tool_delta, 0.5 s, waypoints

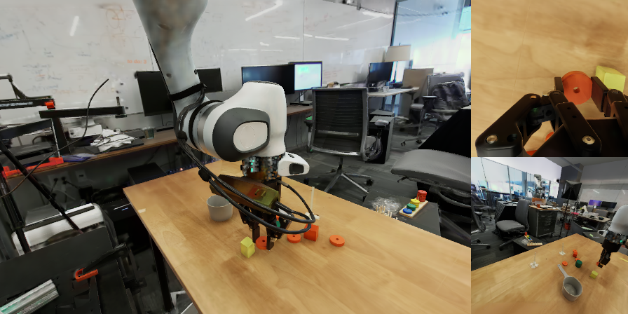R 41 356 446, -3 100 0, -77 -2 64, 36. Camera 429, -2 32 95, 100 6 0

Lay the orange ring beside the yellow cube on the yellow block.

R491550504502498502464
